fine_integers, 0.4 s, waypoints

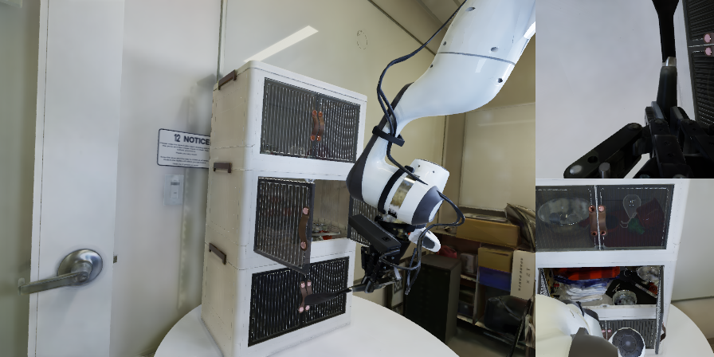R 532 -48 252, 33 7 -94, 92 -23 31, 10. Camera 143 555 536, 82 -57 -3, -57 -82 6
53155,-4754,25244,23062,18443,4630,977

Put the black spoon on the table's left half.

52691,-1219,18334,21243,21350,5140,0
